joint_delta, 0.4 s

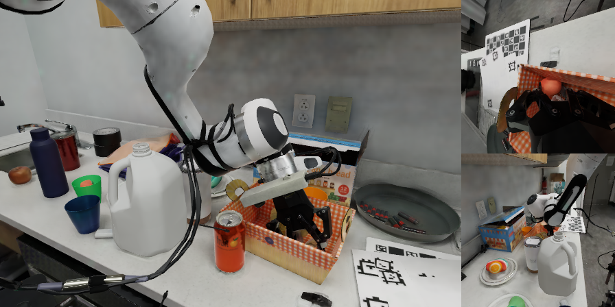R joints 9 37 -14 -107 -36 132 8, 596 -153 38, -11 -56 -82, -35 79 -50, 48. Camera 178 -348 448, 64 67 -38, 72 -70 -1

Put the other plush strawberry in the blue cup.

R501498502501498497500460
